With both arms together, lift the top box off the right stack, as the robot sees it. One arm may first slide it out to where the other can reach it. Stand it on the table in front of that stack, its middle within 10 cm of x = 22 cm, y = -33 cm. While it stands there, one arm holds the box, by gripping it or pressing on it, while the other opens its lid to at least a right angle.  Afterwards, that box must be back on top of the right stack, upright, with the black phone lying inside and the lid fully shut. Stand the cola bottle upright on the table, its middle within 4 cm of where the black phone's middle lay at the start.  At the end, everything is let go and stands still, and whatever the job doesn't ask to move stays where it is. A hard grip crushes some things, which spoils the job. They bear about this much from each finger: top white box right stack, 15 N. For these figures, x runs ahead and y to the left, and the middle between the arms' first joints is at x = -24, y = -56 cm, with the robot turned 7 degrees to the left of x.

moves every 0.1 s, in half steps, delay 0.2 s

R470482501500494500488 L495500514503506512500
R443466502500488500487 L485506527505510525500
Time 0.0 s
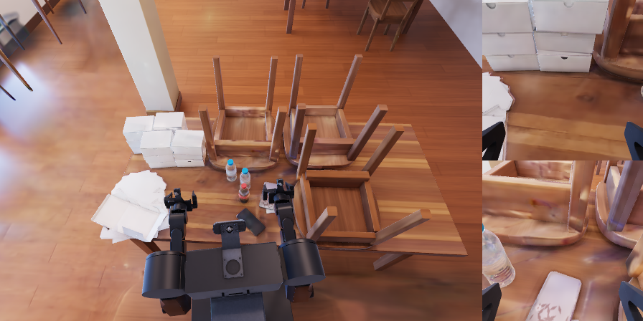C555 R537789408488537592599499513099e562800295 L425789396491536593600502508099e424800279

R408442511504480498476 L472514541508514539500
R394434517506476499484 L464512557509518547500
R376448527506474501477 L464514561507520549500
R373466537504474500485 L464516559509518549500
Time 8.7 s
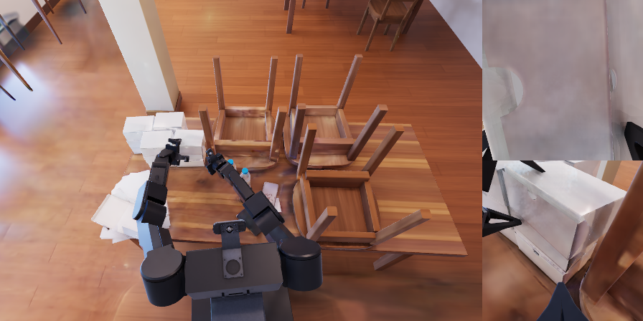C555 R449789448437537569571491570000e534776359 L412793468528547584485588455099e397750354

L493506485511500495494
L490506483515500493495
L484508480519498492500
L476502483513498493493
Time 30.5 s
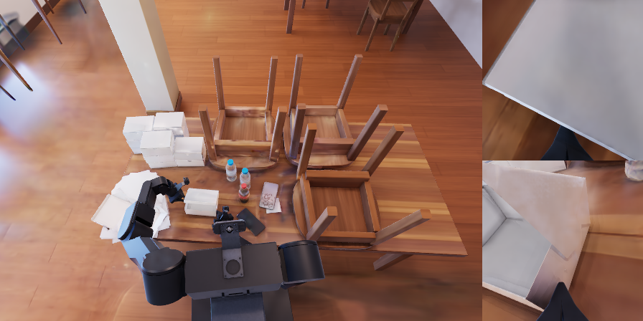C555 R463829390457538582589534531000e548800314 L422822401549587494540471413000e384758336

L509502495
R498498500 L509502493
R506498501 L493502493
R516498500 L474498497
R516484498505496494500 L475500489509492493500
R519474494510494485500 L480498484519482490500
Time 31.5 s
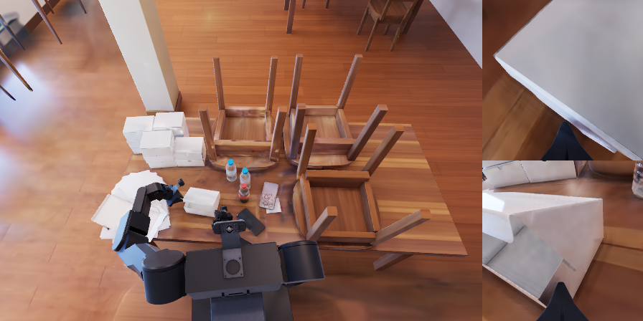C555 R462822388455536582589526538000e551799316 L421820400559579515548480414000e380763324

R503472506512494483500 L482484456534474483500
R490480517509496487500 L481486452534472483500
R477492528507498493500 L483488452532472483500
R467502531 L487488452532472483500e507516392
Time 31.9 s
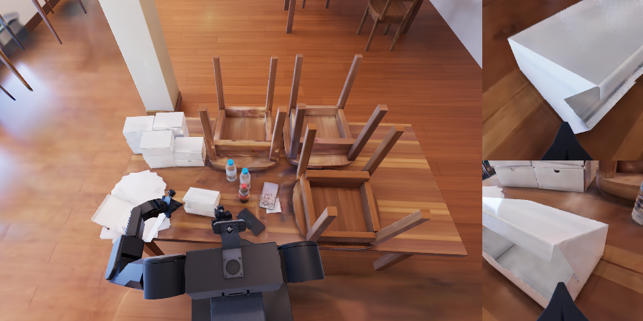C555 R461815387453534582588512545000e552798321 L418819393564561546564492423000e376771300

R482514518 L502486458530470485500
R503514510 L519490456528468487500
R516518504499504494500 L564488464524464486500
R518518504499504494500 L596488468517460488500
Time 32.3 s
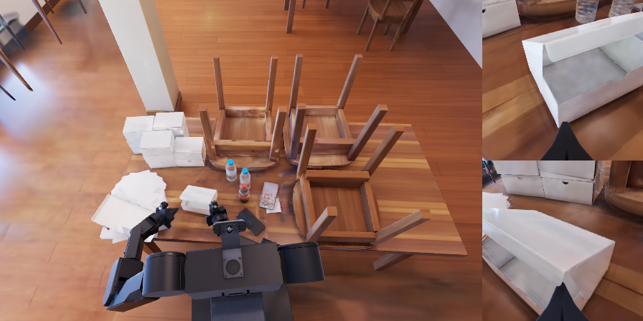C555 R455812391452532582588510547000e547797326 L415817387555541573580500440000e380776280

R516516504 L607478475515464488500
R516516504 L597476478513468489500
R514514503 L550480487508482497500
R510510501 L521488488
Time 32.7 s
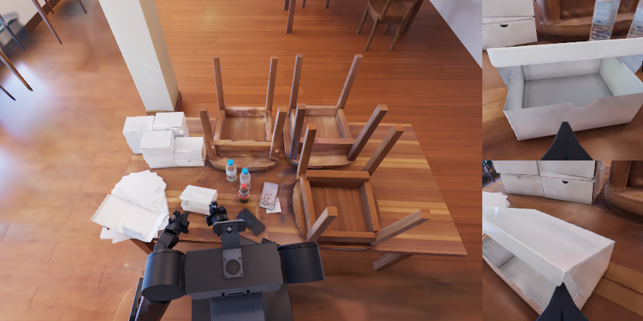C555 R455813391453533582588510547000e547797326 L430816383532528590594500466000e400789265

R508508501 L495496491
R504504498 L489500493
R502502498 L489500493
R502502498 L489500493
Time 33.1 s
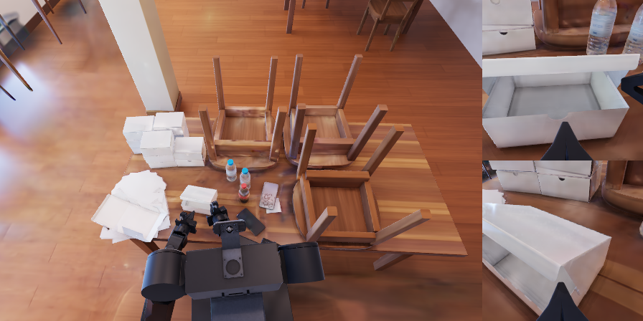C555 R456814392454534582588509546000e548797326 L437814383529525592596498470000e408792263

L492500495
hold
hold
hold
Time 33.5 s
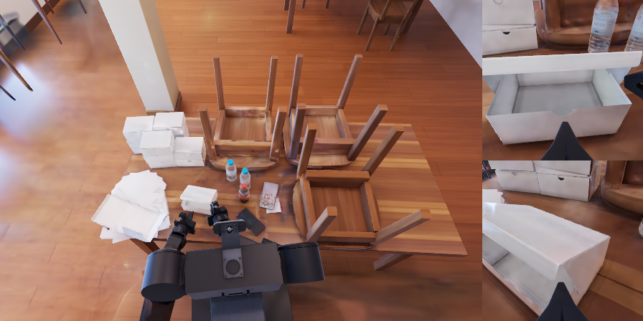C555 R456814392454534582588509546000e548797326 L435814382528525592596500471000e407792262

hold
R494502499
R488504499
R484508496
R481508494
R475504491
R473502491
R477504494
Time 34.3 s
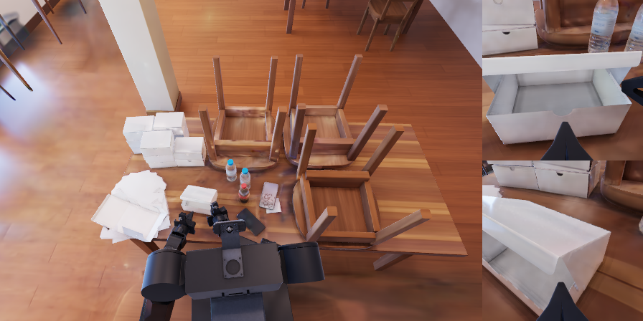C555 R456816392455535582589508545000e547797326 L435814382528526592596500471000e407792262

R479506494
R481506494
R485512494
R486516495
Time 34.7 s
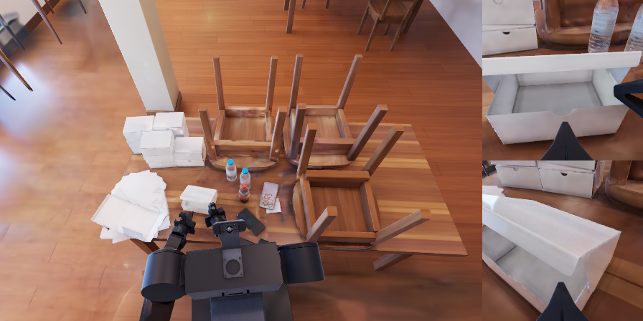C555 R453817391455534583589508545000e544797325 L435814382528526592596500471000e407792262

R491516493
R500500500500500500500
hold
hold
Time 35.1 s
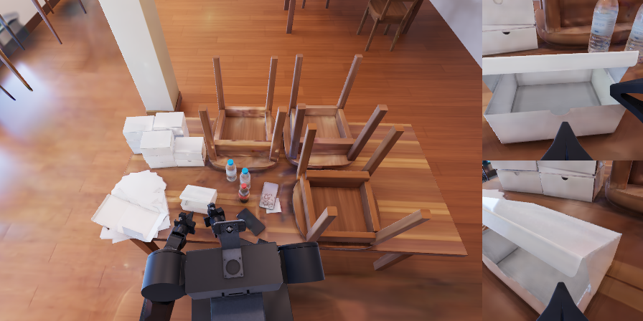C555 R452817392455531584589507545000e543797325 L435814382528526592596500471000e407791262

R496500498
R496504498 L494502521498510500500
R494506497 L485502545498518500500
R498506498 L471502567500520504500
R500508498 L470498577500518502500
R500508498 L485488567494514503500
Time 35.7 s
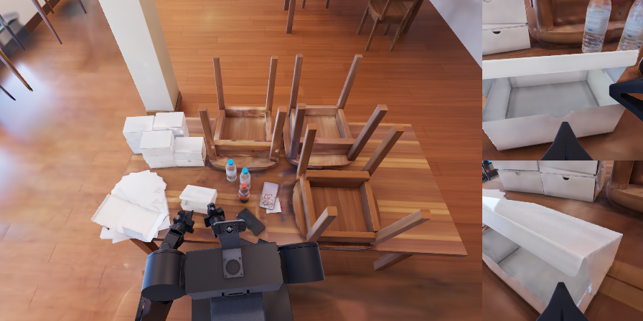C555 R452817392454531583589507546000e543797325 L434814385537526589593499462000e402790267

R498506498 L491474563491510505500
R498508498 L509438567491506505500
R500508498 L516418576487498509500
R500508498 L529414589489496507500
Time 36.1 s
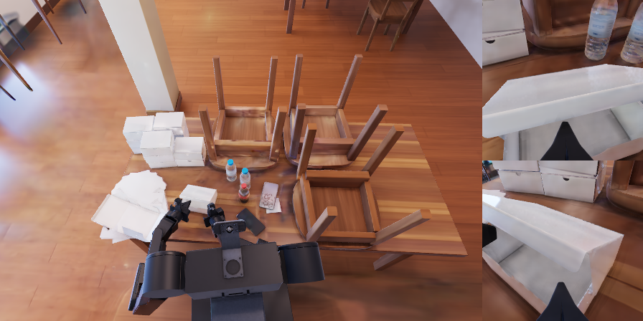C555 R452817392454531583589507546000e543797325 L431811397544534583589498454000e395789282

R500508496e501496510 L546416603494500503500
R500506496e501496510 L553450608490500503500
R498504500 L549480604483498504500
L539512587479496504500
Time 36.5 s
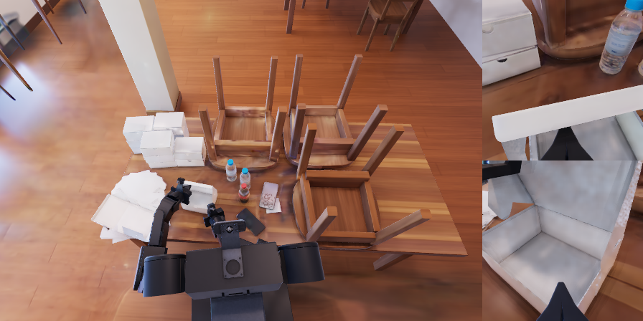C555 R452817392455531584589508545000e543797325 L433798413537547580590501457000e397788300

L538520574481496504500
L530518543488498503500
R500504498 L524506519
R500504500 L515500508
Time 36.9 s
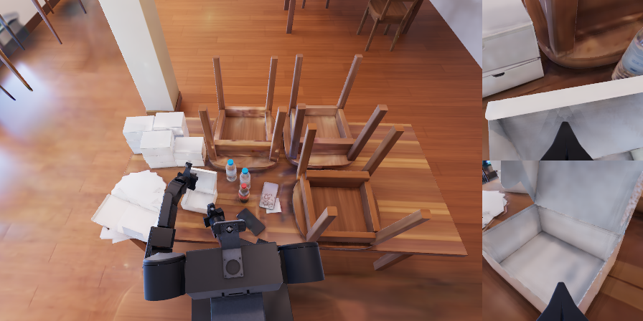C555 R452817391455531584589508545000e543797326 L437799428532558575592500461000e402786317

L515500506
L515500508
R500504500 L515498508
R500504500 L515496506
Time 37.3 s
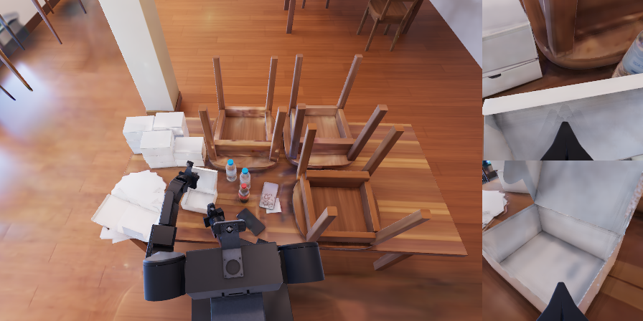C555 R452817391455531584589508545000e543797326 L438800429532559574592500461000e403785319

R500504500 L512494505
R500504500 L504496502
R500504500 L502496502
hold
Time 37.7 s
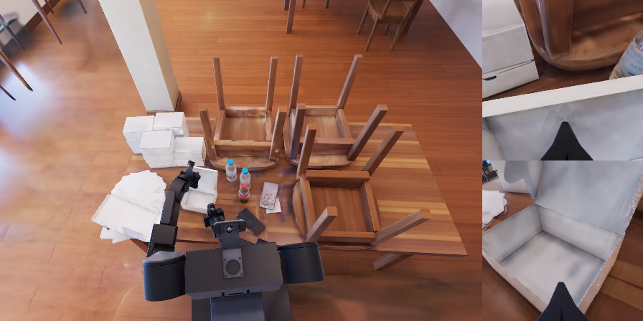C555 R452817391455531584589508545000e543797326 L439800430533559574592499460000e404785320

hold
R500504500
R500504500
R500492498
R502478496
R509448487502504498514
R518424478506510501509
R546418479510512503529
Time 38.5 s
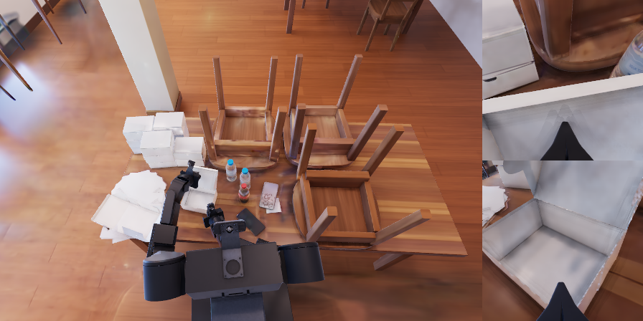C555 R452817390456535583590507544001e543797326 L440799430533559574592499460000e404785320

R575432478508514503521
R604460485506516501535
R610472489506516501525
R609472491506516501537
